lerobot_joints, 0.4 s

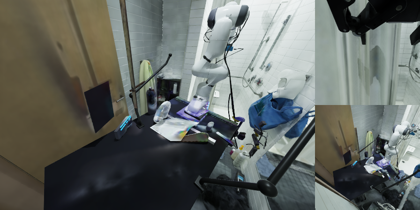R joints 19 1 -4 -121 27 174 -30, 156 -697 460, 26 -75 -61, -94 -33 1, 84. Camera -284 811 568, 60 -58 -55, -69 -72 0
{"j1.pos": 19.3, "j2.pos": 1.0, "j3.pos": -4.4, "j4.pos": -121.1, "j5.pos": 27.4, "j6.pos": 173.7, "j7.pos": -30.2, "grip.pos": 100}

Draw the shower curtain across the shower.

{"j1.pos": 19.5, "j2.pos": 5.2, "j3.pos": -4.9, "j4.pos": -115.6, "j5.pos": 25.7, "j6.pos": 171.5, "j7.pos": -27.6, "grip.pos": 55}
